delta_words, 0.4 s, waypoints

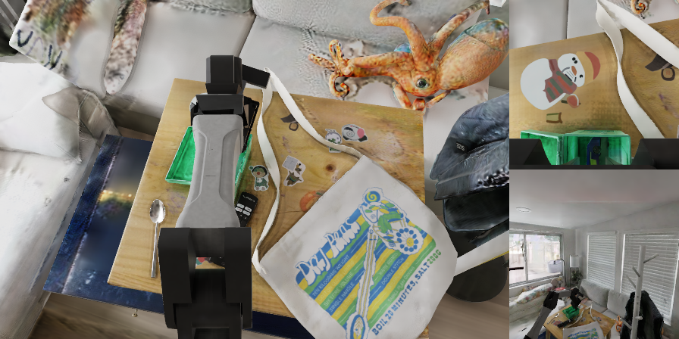R -53 690 401, 5 86 50, 95 11 -29, 29. Camera 750, 0 90 44, 100 0 0

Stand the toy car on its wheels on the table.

R right 1 down 28 near 6 tipnear 4 ccw 1 close 1
